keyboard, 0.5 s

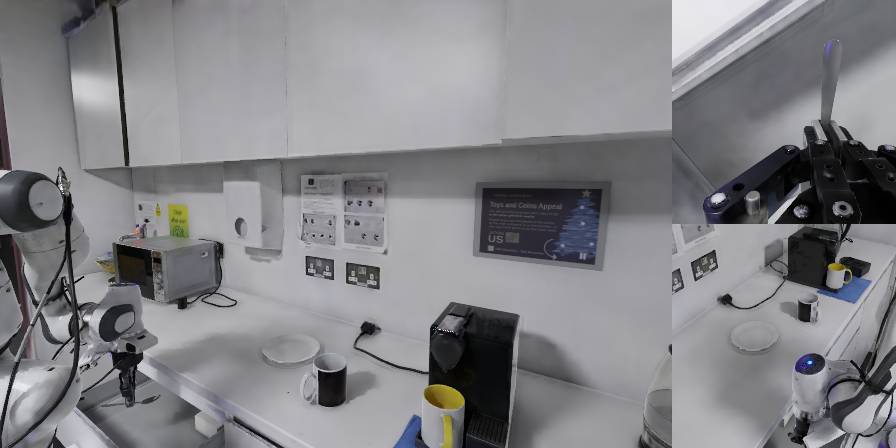R -586 619 869, 0 100 -4, -42 4 91, 7. Camera 559, 0 12 99, 100 0 0

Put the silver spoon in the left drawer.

> f63 w8 i1 x7
